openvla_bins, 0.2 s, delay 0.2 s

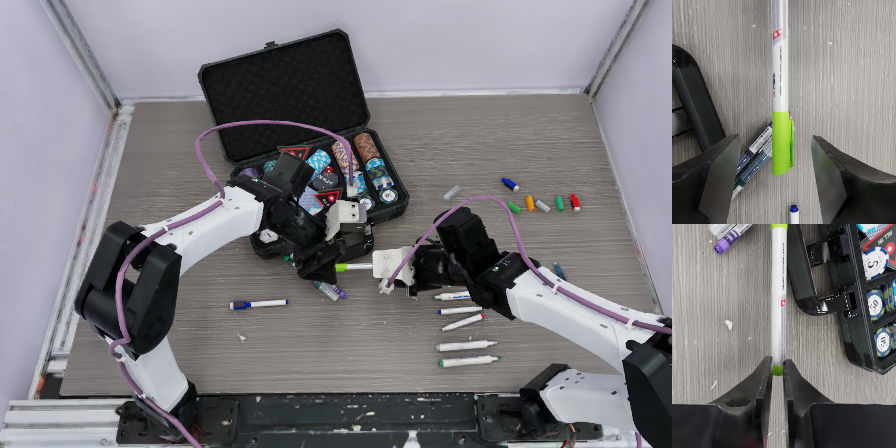R 114 75 938, -69 4 72, -3 -100 3, 9. L -4 74 954, 72 46 52, 1 75 -67, 51. Camera 951, -3 -50 -86

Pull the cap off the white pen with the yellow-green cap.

128 128 128 128 128 128 0 128 129 128 127 128 128 147
